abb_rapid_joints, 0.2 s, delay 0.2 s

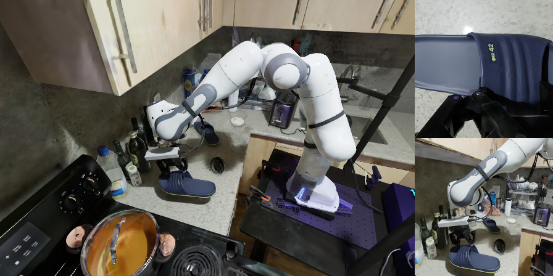R joints 20 29 2 -106 15 121 81, 520 268 124, -30 15 -94, 90 37 -23, 58. Camera 120 721 816, 37 -69 -62, -88 -47 0
MoveAbsJ [19.8,29.5,2.3,-105.7,15.2,121.2,80.7], vmax, fine, tool0;
g_MoveTo 57.9;

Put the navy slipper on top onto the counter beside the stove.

MoveAbsJ [22.3,38.5,1.9,-102.2,19.1,129.4,91.4], vmax, fine, tool0;
g_MoveTo 19.4;
